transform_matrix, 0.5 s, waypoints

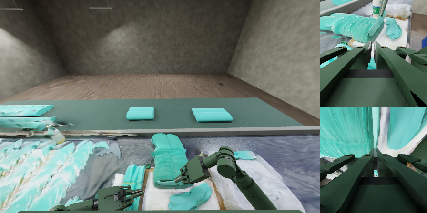R 374 -99 100, 4 52 -85, -100 -4 -6, 0. L 318 107 97, 36 -74 -57, -90 -44 0, 6. Base. Camera 107 -1 799, 83 0 -55, 0 -100 0
right matrix: 0.063 -0.997 0.036 0.374 -0.853 -0.035 0.521 -0.099 -0.518 -0.063 -0.853 0.100; gripper: 0.000
left matrix: 0.252 -0.898 0.360 0.318 -0.512 -0.439 -0.738 0.107 0.821 0.002 -0.571 0.097; gripper: 0.006
base: 0.000 0.000 0.000

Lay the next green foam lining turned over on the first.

right matrix: 0.270 -0.913 0.306 0.347 -0.818 -0.049 0.574 -0.123 -0.509 -0.405 -0.760 0.100
left matrix: 0.250 -0.901 0.355 0.318 -0.519 -0.434 -0.737 0.107 0.818 0.000 -0.576 0.097; gripper: 0.040
